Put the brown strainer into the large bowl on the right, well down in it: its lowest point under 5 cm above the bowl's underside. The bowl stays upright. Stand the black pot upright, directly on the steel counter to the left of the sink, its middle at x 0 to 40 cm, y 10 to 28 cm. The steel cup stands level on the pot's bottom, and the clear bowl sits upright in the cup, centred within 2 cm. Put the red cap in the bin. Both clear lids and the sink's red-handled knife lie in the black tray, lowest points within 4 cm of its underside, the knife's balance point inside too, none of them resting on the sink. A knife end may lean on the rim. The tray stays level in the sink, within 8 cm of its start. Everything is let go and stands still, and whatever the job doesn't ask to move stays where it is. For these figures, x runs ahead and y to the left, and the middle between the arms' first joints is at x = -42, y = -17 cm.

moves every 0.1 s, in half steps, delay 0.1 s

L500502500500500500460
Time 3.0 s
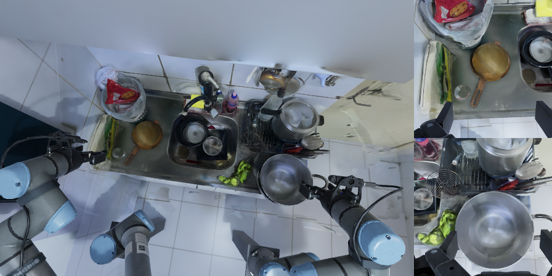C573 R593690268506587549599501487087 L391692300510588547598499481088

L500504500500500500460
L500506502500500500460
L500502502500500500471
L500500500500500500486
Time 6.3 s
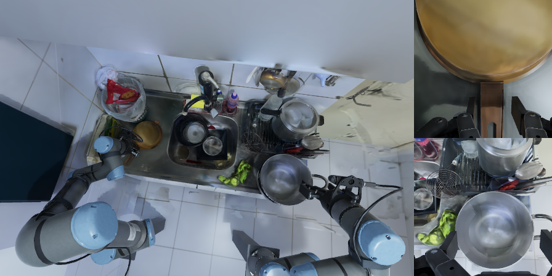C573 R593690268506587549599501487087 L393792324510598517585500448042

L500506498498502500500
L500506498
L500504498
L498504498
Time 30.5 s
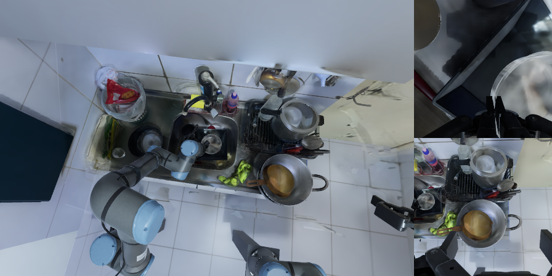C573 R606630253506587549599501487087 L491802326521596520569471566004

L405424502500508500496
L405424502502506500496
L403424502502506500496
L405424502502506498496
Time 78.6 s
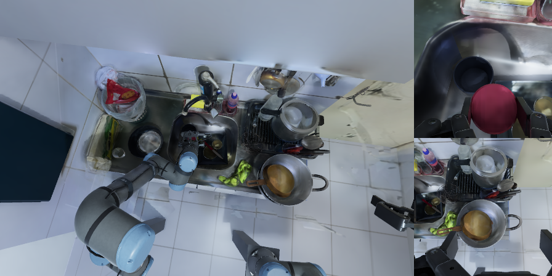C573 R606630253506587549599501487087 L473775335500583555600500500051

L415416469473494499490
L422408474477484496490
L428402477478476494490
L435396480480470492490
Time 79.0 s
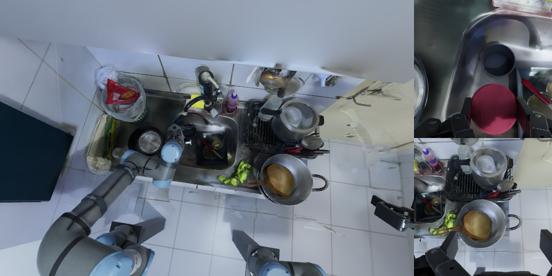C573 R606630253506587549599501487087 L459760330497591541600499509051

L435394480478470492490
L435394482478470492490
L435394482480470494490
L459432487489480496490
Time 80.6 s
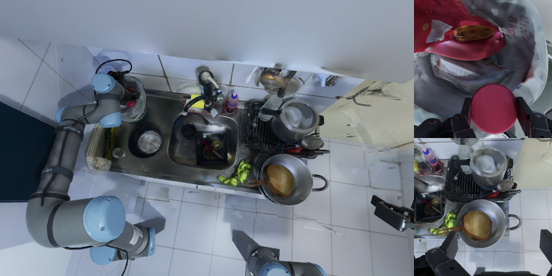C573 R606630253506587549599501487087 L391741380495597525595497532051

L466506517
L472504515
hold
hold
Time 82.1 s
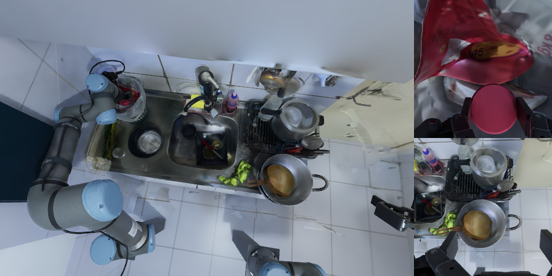C573 R606630253506587549599501487087 L387752382495597525595497532051

L500526500
L500526498
L500520498
L500516500
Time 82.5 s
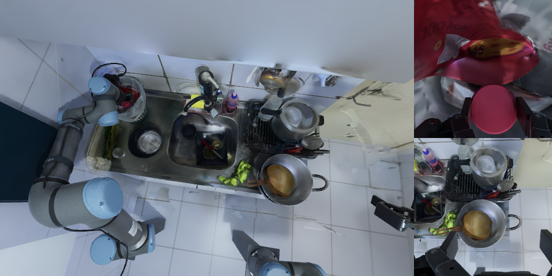C573 R606630253506587549599501487087 L387756382495597525595497532051

L500508500500500500514
L500504500500500500512
L500500500500500500512
L500498500500500500510
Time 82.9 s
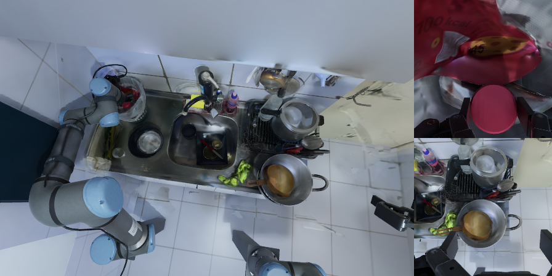C573 R606630253506587549599501487087 L387757382495597525595497532063

L500482500
L500466498
L500422488
L497392476
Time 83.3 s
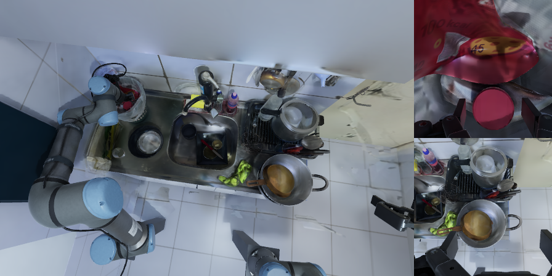C573 R606630253506587549599501487087 L388753381495597525595497532063

L498376458502500500513
L498382445502500500513
L502386435502500500524
L501388431500500500513
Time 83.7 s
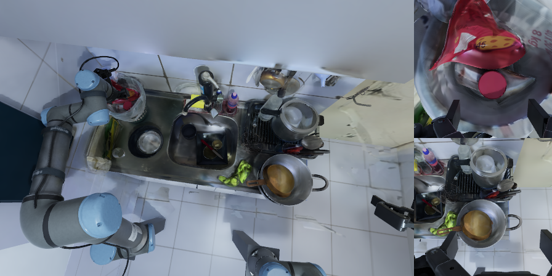C573 R606630253506587549599501487087 L387731372495597525595496531076

L502428455500500500512
L499466482
hold
hold
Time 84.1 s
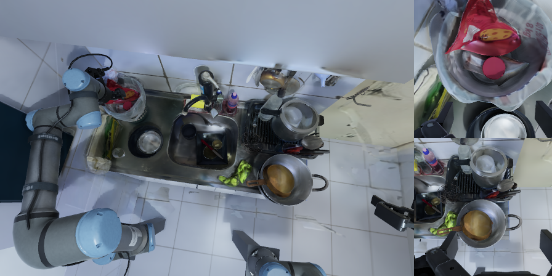C573 R606630253506587549599501487087 L388723366495597525595496531087

hold
hold
hold
hold
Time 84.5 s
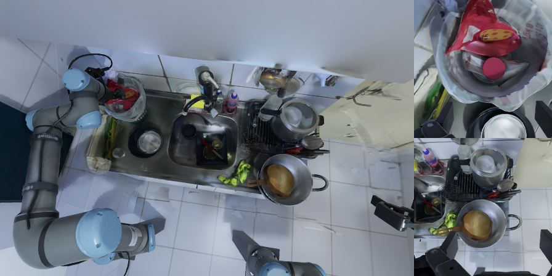C573 R606630253506587549599501487087 L388722367495597525595496531087

hold
hold
hold
hold
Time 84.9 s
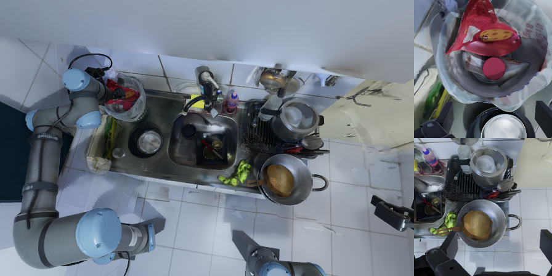C573 R606630253506587549599501487087 L388722367495597525595496531087

hold
hold
hold
hold
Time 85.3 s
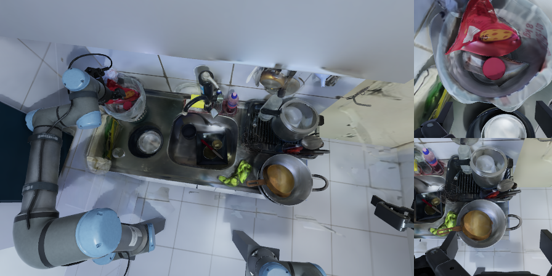C573 R606630253506587549599501487087 L388722367495597525595496531087

done
